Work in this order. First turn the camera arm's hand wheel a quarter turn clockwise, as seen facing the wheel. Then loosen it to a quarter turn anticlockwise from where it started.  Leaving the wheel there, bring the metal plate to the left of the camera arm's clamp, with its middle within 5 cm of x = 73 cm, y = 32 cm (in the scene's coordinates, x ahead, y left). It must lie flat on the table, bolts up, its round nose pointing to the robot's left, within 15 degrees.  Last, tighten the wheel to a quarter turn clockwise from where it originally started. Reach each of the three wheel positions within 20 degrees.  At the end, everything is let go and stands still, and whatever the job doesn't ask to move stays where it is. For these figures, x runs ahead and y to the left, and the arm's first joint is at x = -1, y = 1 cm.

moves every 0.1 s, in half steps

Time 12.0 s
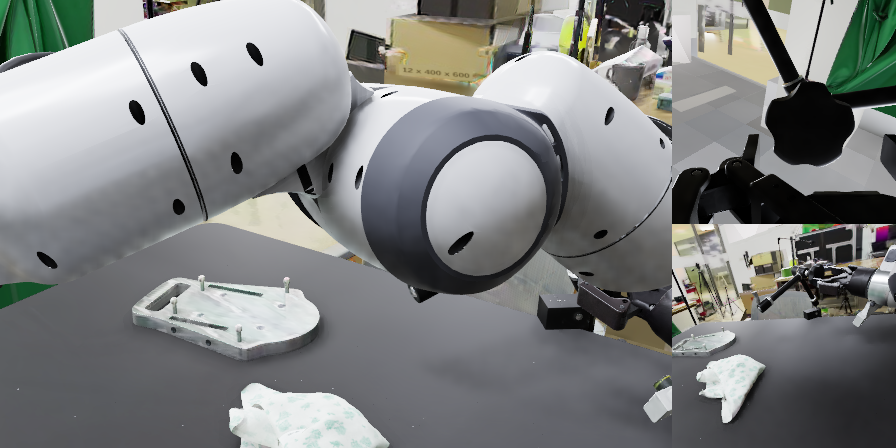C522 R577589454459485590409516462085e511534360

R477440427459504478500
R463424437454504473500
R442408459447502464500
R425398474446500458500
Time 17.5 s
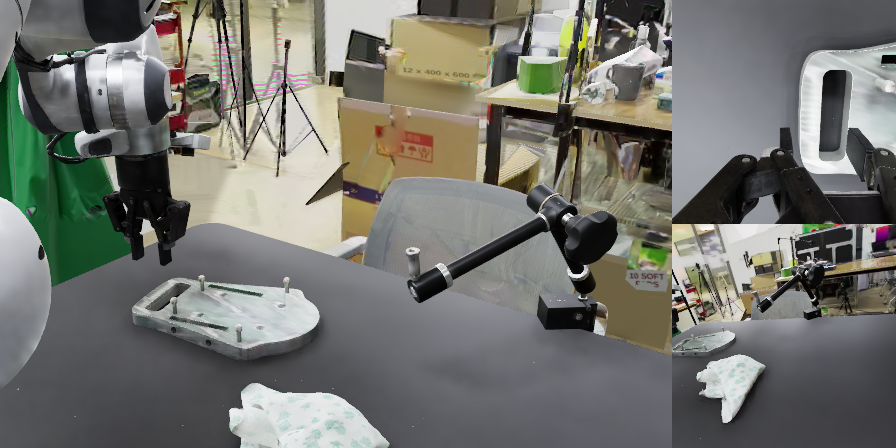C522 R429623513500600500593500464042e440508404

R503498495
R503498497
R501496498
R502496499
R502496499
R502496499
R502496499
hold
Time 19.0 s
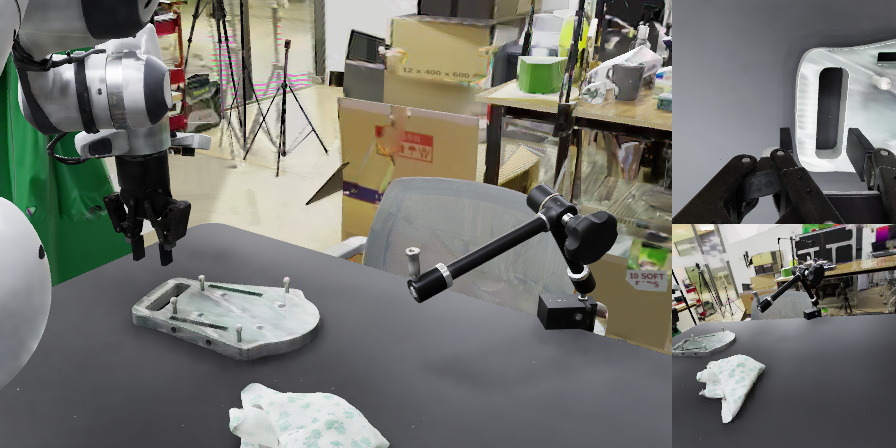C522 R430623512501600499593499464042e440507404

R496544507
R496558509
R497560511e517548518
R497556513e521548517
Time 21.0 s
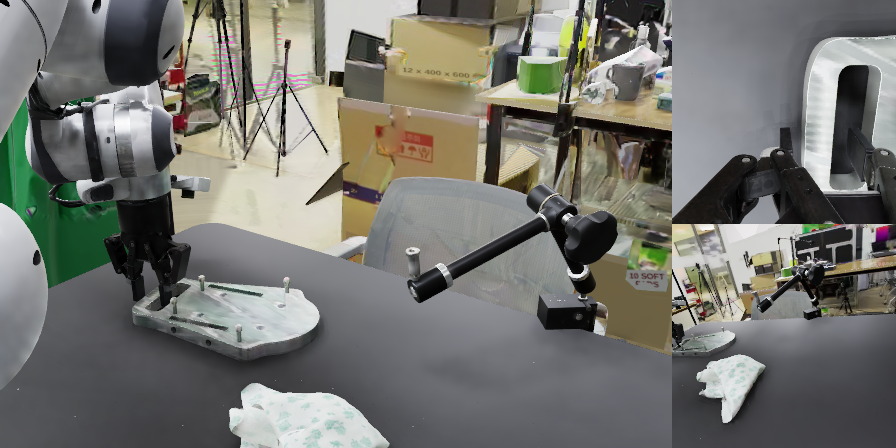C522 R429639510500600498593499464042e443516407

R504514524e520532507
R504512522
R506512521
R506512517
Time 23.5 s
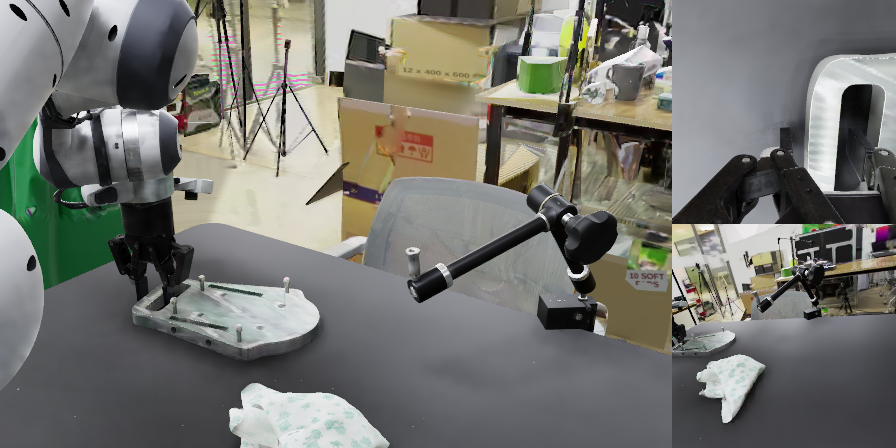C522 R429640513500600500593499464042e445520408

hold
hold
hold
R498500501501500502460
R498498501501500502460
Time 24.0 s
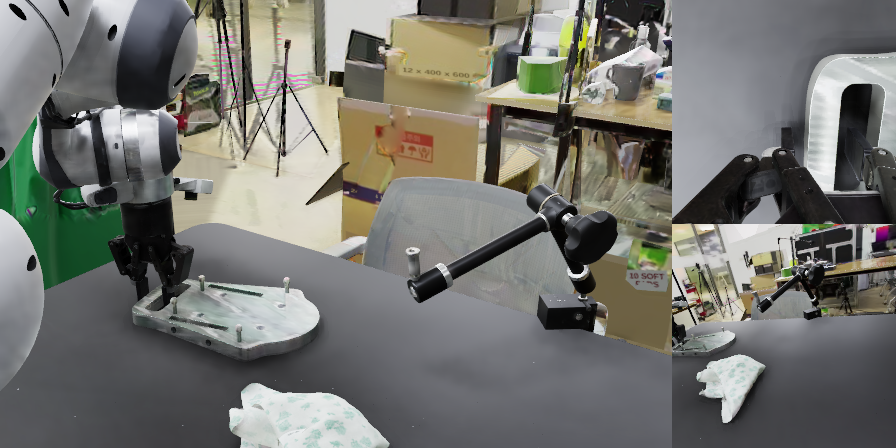C522 R429640513501600500593499464036e445520408

R498494501501500502460
R498494501501500502470
R497494503501504502478
R493494504499510502479
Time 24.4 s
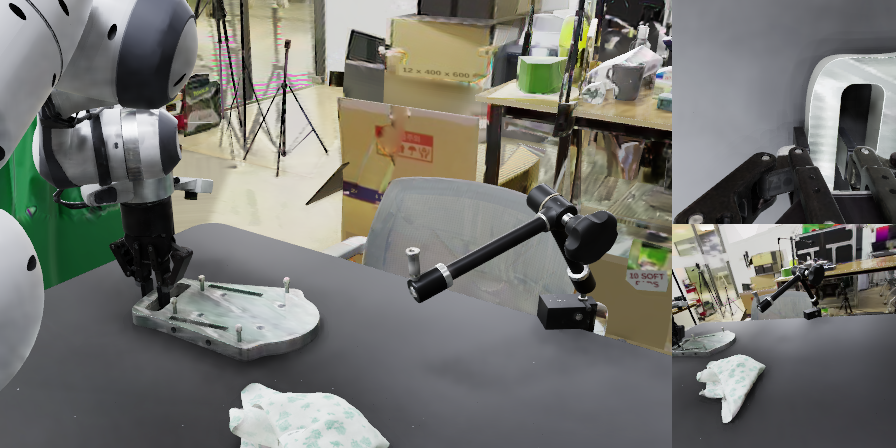C522 R429640513501600500593499464022e445519408

R486494508501520502479
R480494511501530502490
R475494517501542502490
R473494522499550504490
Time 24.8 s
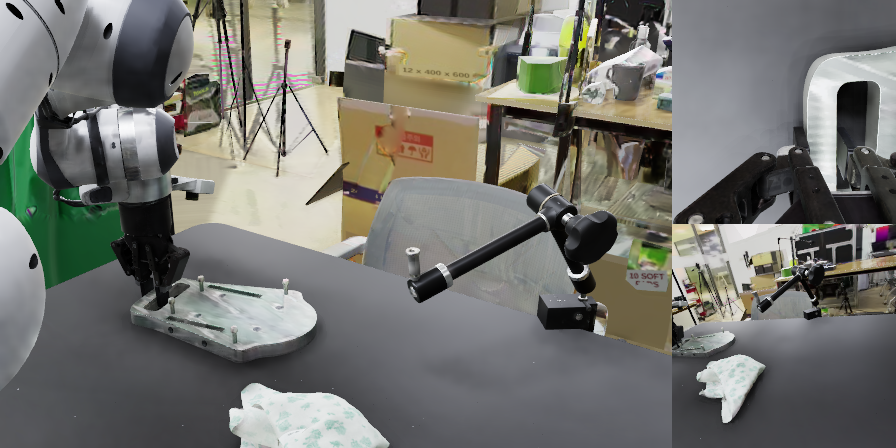C522 R429640513502600500588498452022e444520408

R476496525499558504490
R480498528499560504490
R492500531499560504490
R500500533501560504490
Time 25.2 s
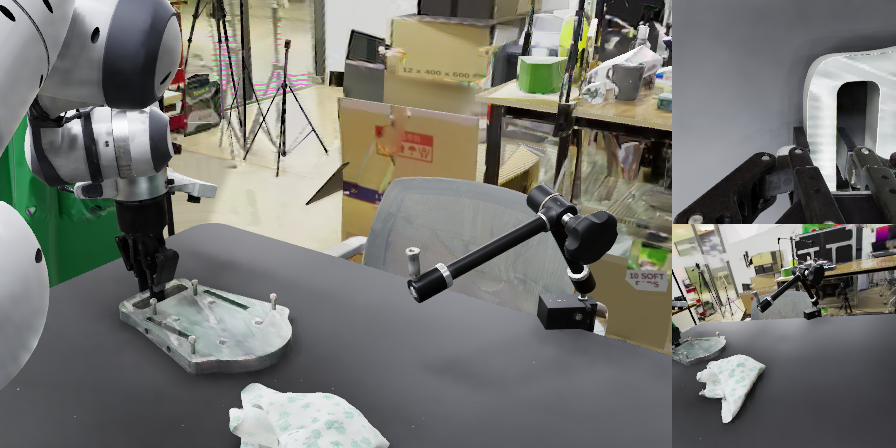C522 R428640515502600500571498430022e441521409

R511502532502560506490
R516502531500560506490
R524504529500562506490
R528506528500562506490
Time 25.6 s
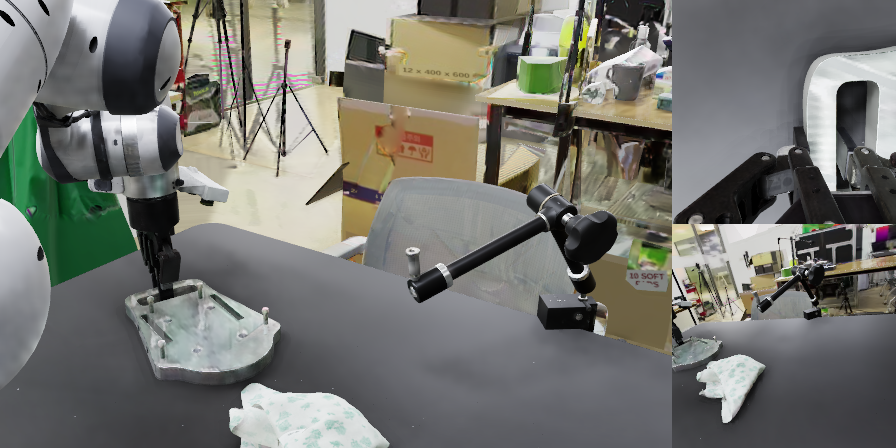C522 R432640517502600500548499412022e441523409

R531502525502562506490
R535502524502560506490
R540502520500560506490
R544502519500560506490
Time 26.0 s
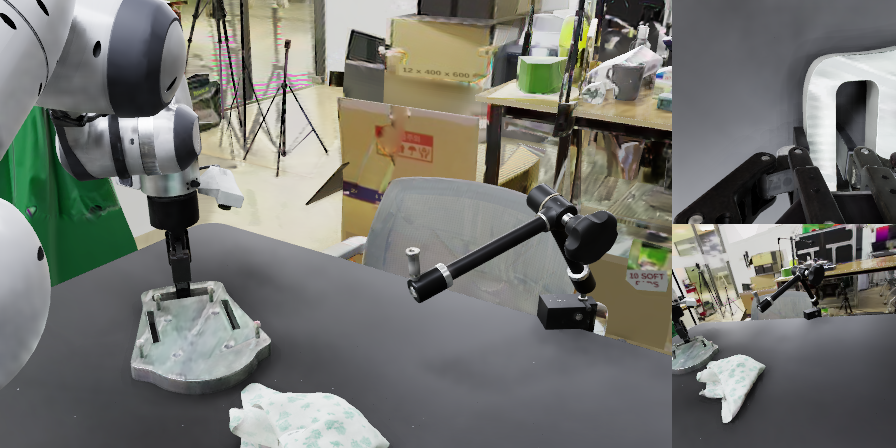C522 R440640518503600500522499402022e442524409

R550500516502560506490
R555496514502560508490
R559496511502560508490
R563498510502560508490
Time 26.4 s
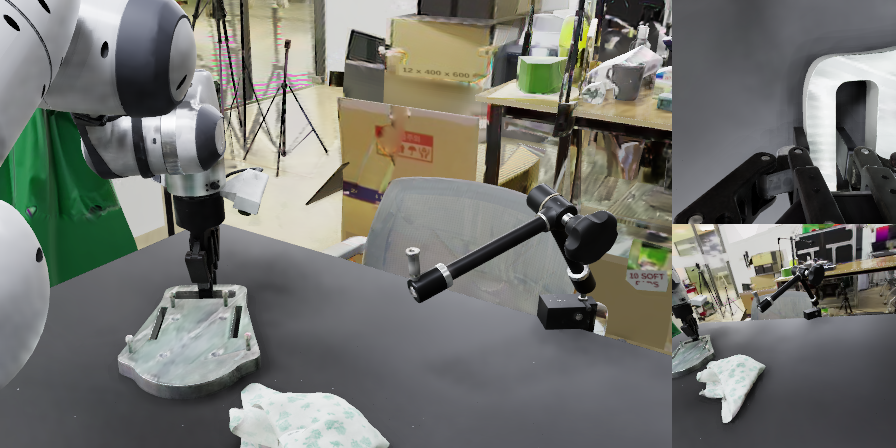C522 R451640518503600499493499400022e445524409

R564500508502560508490
R566502506502560508490
R565502504504558507490
R566502501504558507490
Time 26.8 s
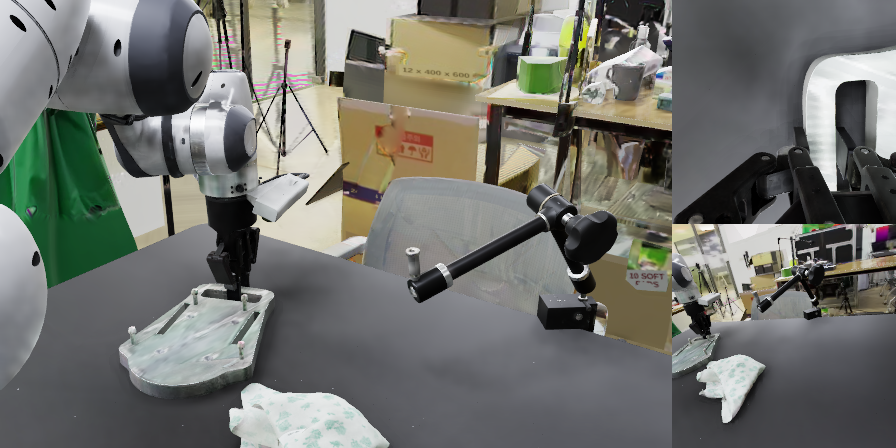C522 R463640516503600499465500406022e448524409

R568504499504558507490
R569504496504558507490
R571502494504558507490
R570502492504558507490
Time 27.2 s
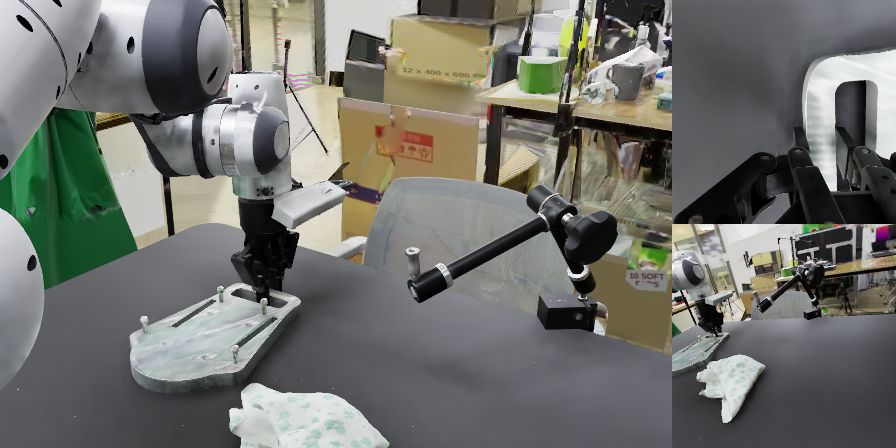C522 R474640514502600498444500417022e452524408

R570498492505558505490
R570498490505558505490
R567494489505558505490
R567490487505558505490
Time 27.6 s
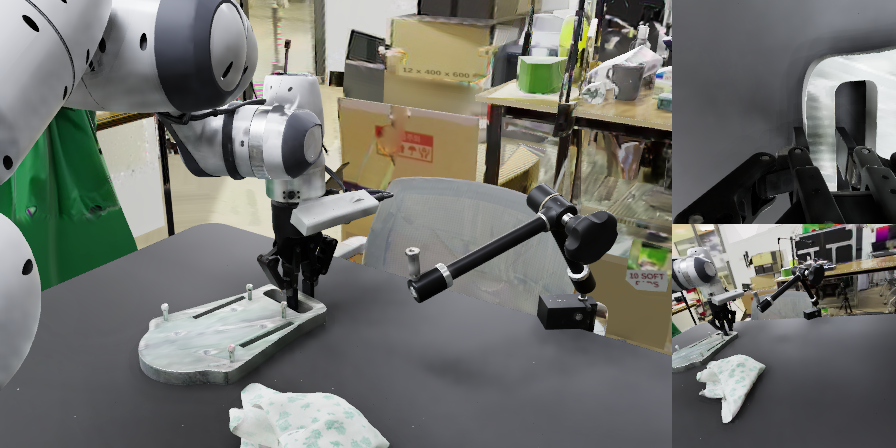C522 R487640510502600498421500439023e456524407

R565488487505558505490
R563488488505558505490
R561486488507558504490
R559484489507558504490
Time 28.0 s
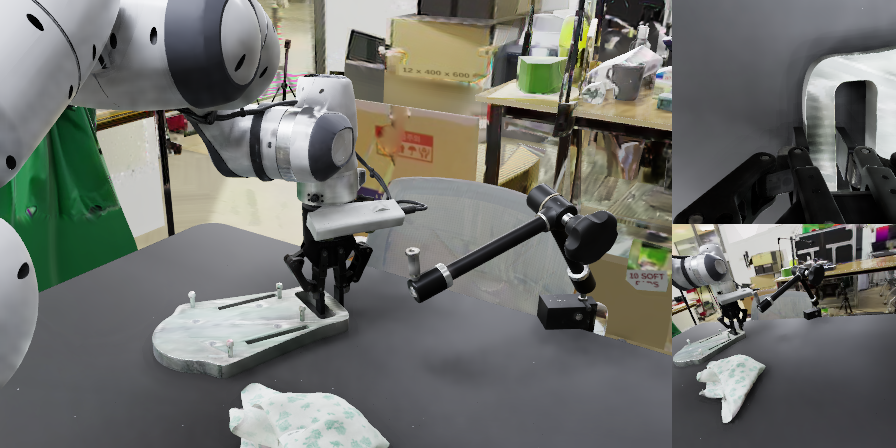C522 R497640506502600497408501461023e459523406

R555488490507558504490
R554490494507558502490
R549486498507558502490
R547490498507558502490e525498491
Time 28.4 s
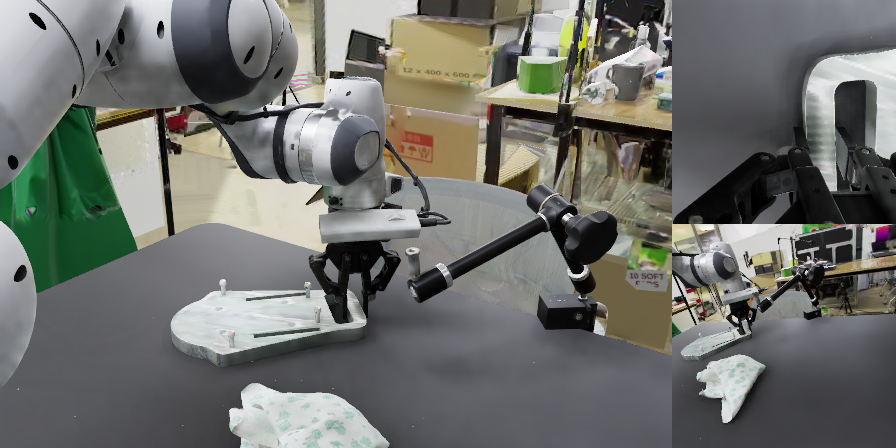C522 R508640501501600497400501491023e462523405

R544490501509558502490e523500492
R540490504509558502490
R527492509507542502490
R524492512509542502490
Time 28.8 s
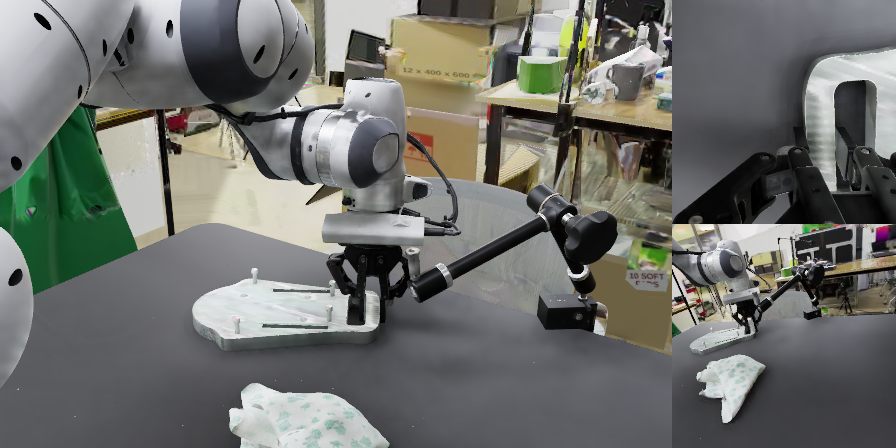C522 R514639499501600497401502517023e464523404

R518496514507542502490
R517496516507538502490
R517496518507540502490
R518496520507544502490
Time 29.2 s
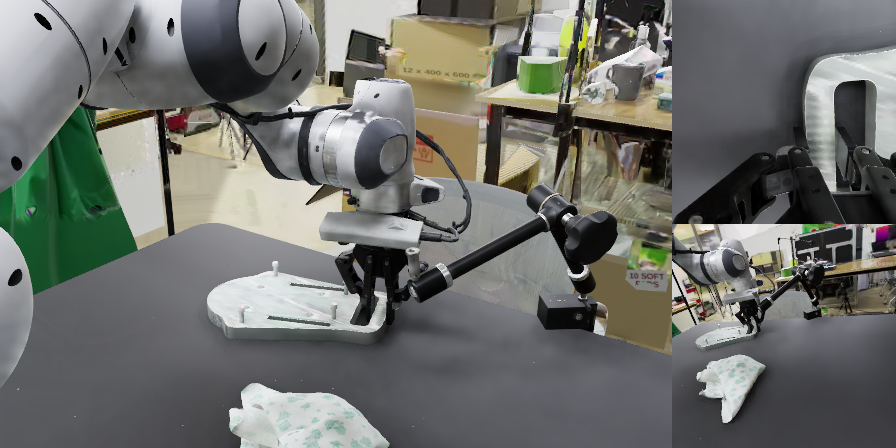C522 R516639498501600497406502535023e465523404

R514498521506538500490
R512500524506542500490
R509504527506546500490
R507504533506552500490
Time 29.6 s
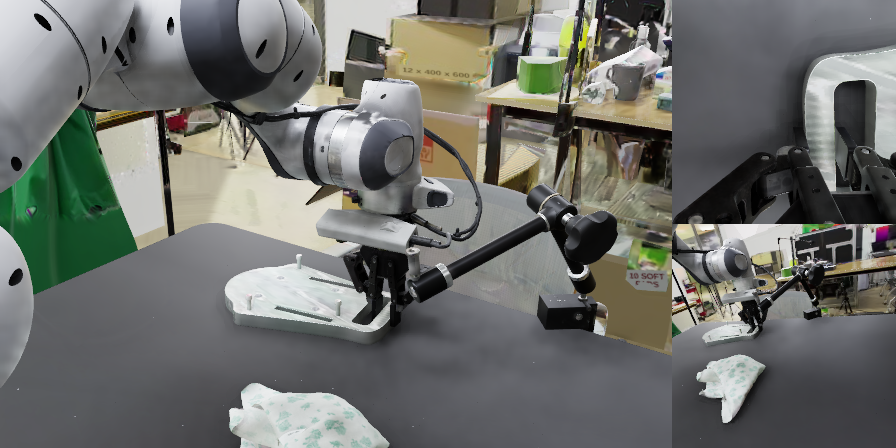C522 R518639497500600498416502554023e465523404

R503504536506556500490
R499506537506542500490
R498506533504526501490
R497508530504512501490
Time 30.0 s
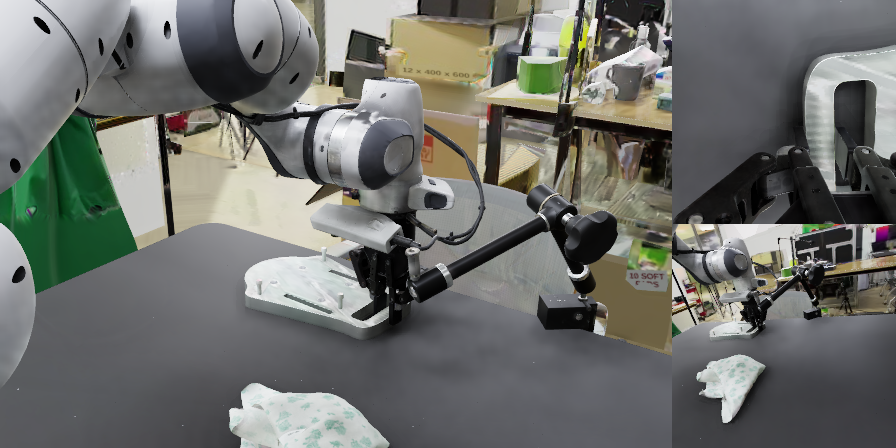C522 R519639498501600498428502569023e464524404

R499508527504506501490
R500500500500500500490
hold
hold
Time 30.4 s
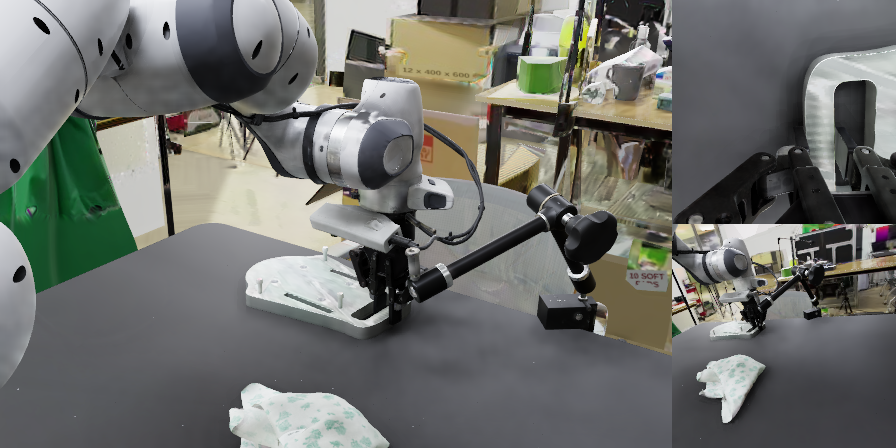C522 R519639498501600498428502570023e464524404

hold
hold
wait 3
R500500500500500500520
R500498500500500500520
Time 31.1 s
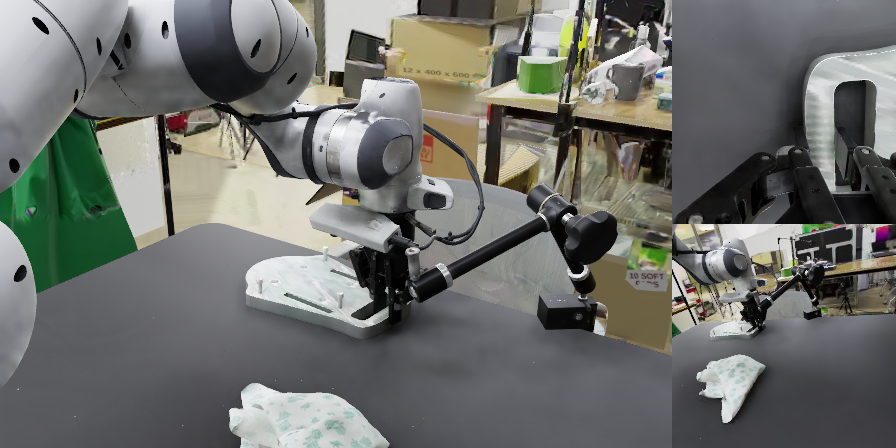C522 R519639498501600498428502570026e464524405

R500482500500500500520
R494466502501498502513
R487440497501498502505
R479420491
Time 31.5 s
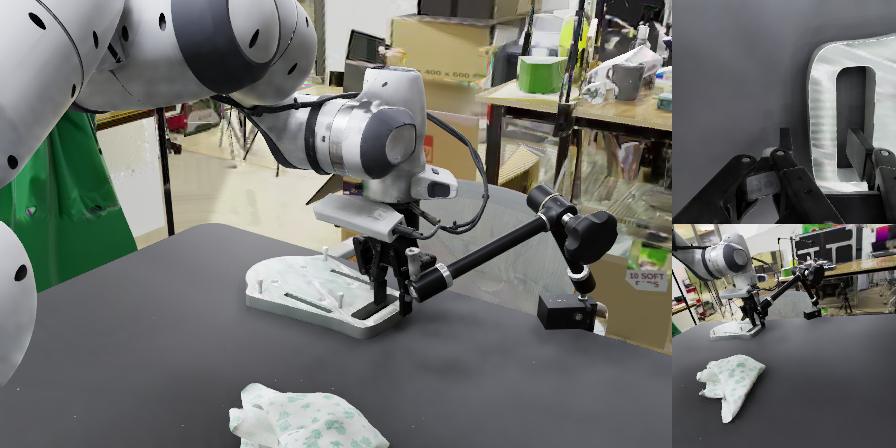C522 R521634499503600499429502570043e463521404

R473398474
R465384462
R458366441497498505500
R451352424497498505500
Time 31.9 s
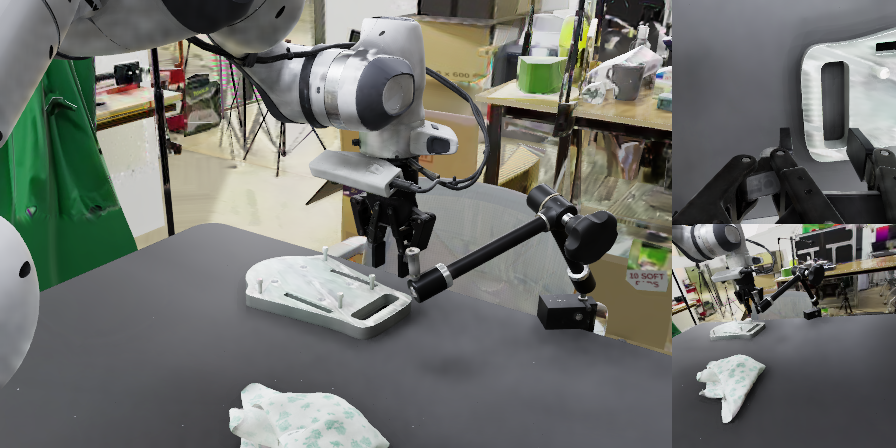C522 R519616497503600500430502571043e460508400

R447344402495496505500
R447340386495496503500
R453342368501494504500
R461348357507494504500
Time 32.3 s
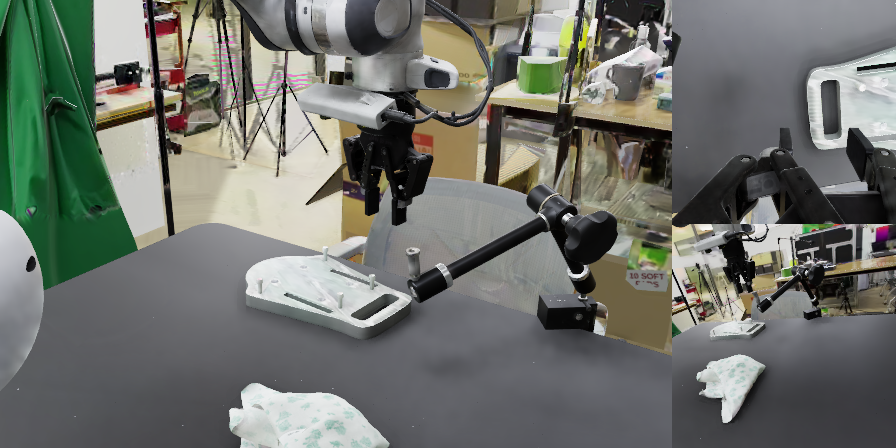C522 R516592486501600501431500573043e455488388

R474362346521492509500
R487372340534492512500
R504390340552492517500
R515402343563492521500
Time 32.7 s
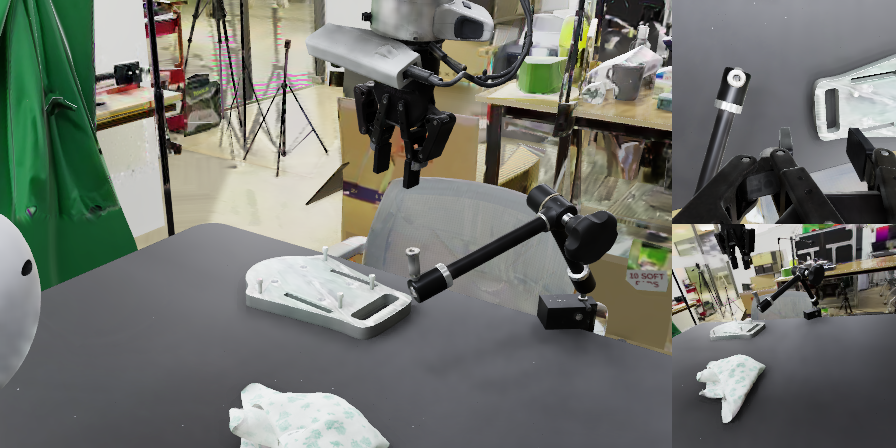C522 R519572465493598518433482572043e452470366

R535420348572492521500
R549430355573492518500
R569446368575494518512
R582458379574494516512
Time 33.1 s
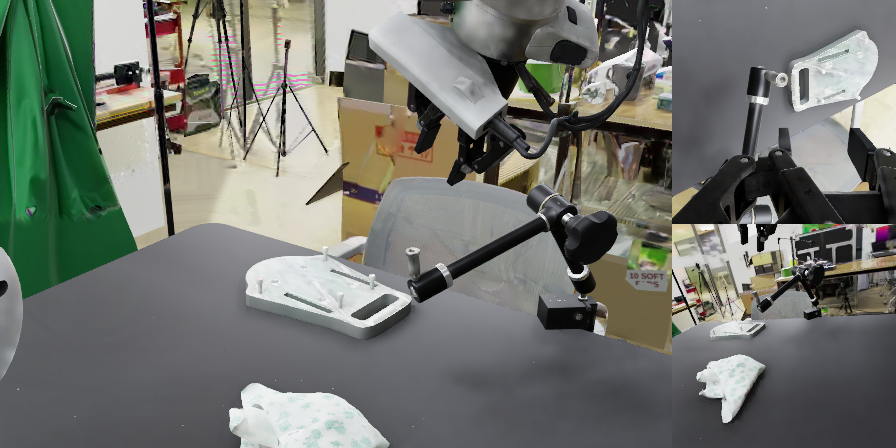C522 R530562443481582553439447559048e452462346

R597476396574494516523
R613488410574494516515
R634514434572496514526
R651538454570496515518
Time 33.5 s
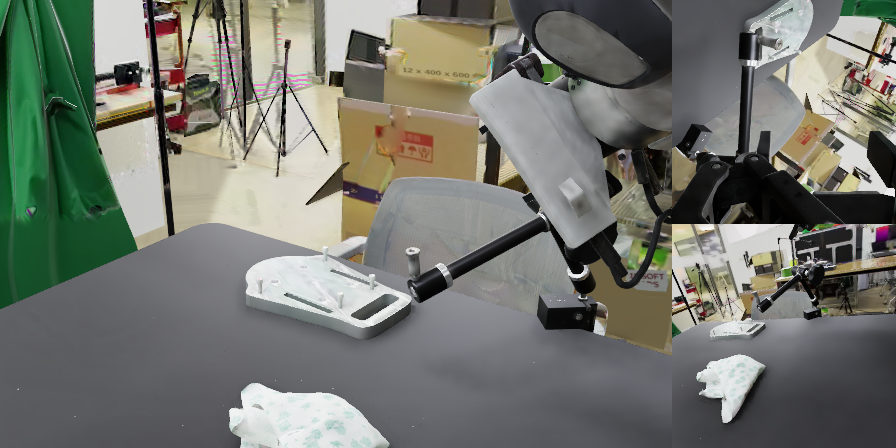C522 R545556426474550582448421532074e462466345

R662572488566494514516
R665602515564492516507
R657630546562490517505e732718557
R644648570562488517500e721754529
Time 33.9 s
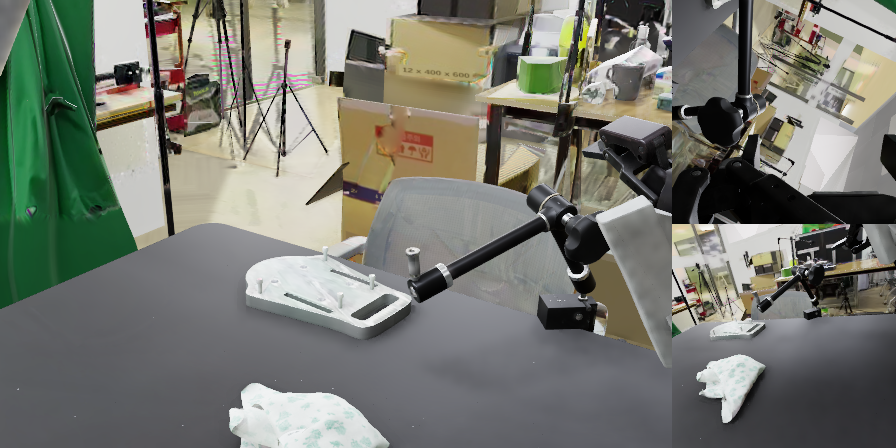C522 R567564425473516595456410503085e488484355

R623652590555488514500
R604648599549488512500
R575628598537488507500
R552608596526490504500
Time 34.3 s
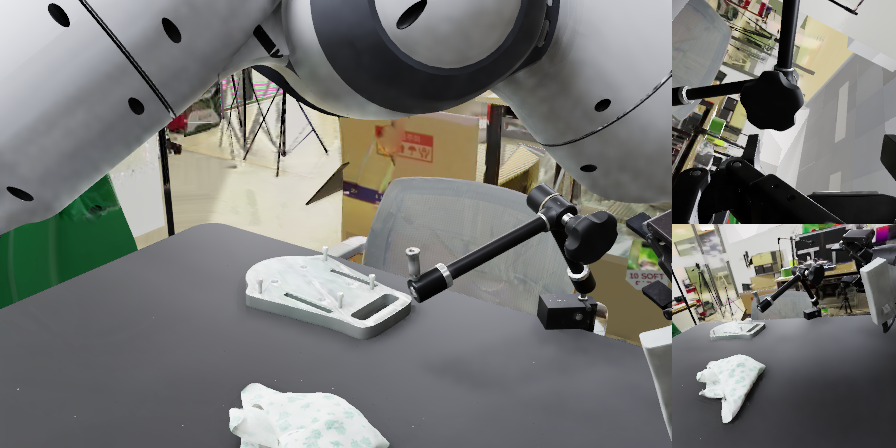C522 R581584438471492596462409482085e508515357

R532578576515492502500
R521554557509492502500
R517530533505496503500
R517518516
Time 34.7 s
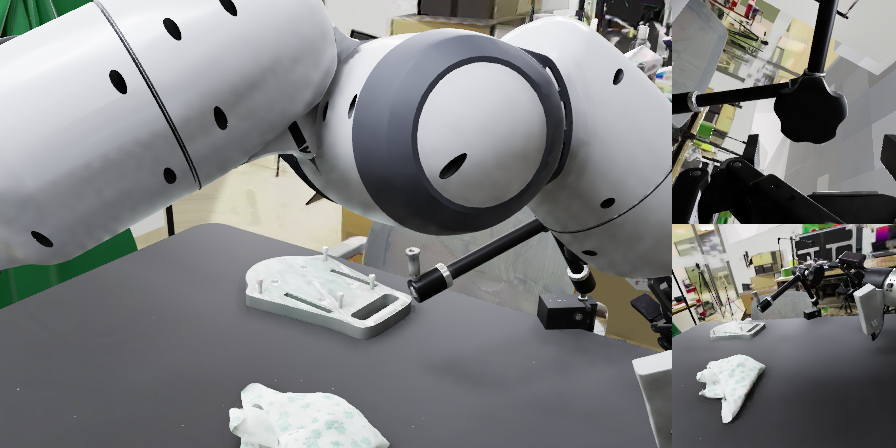C522 R582591446468488594463410476085e511529359

R517512508
R514512505
R511512503
R509514504
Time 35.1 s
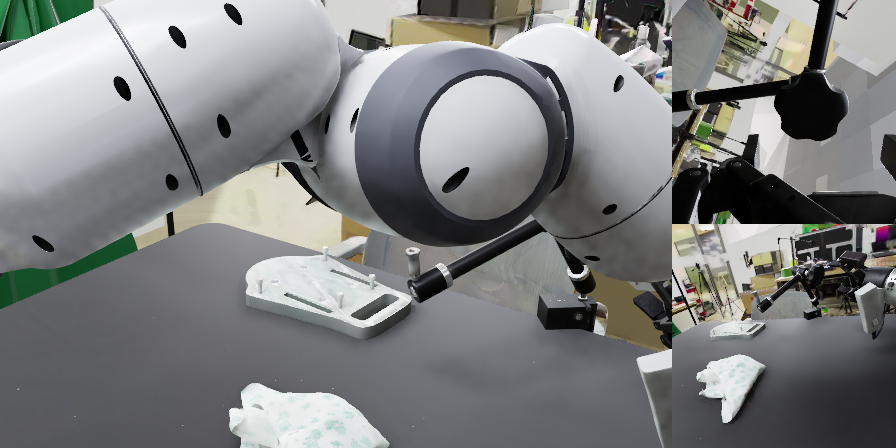C522 R583591446468487594463410475085e511531359

R509516502
R507512502
R504508501
hold
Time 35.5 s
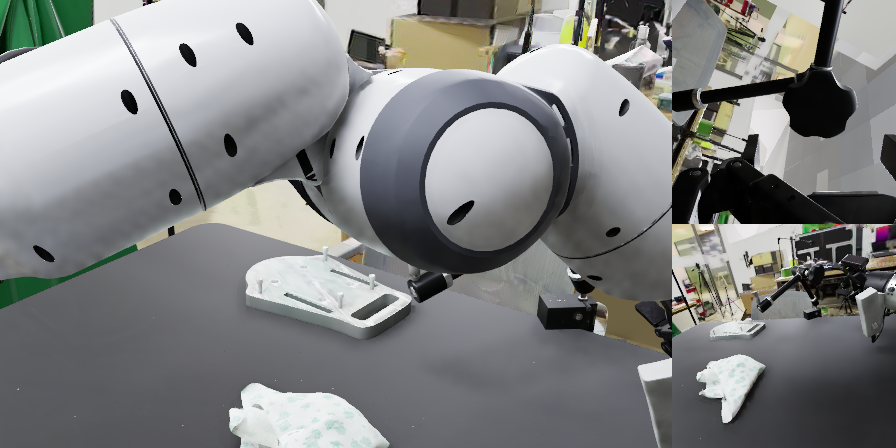C522 R584593446469486594464410475085e512534358

hold
hold
hold
R496500501
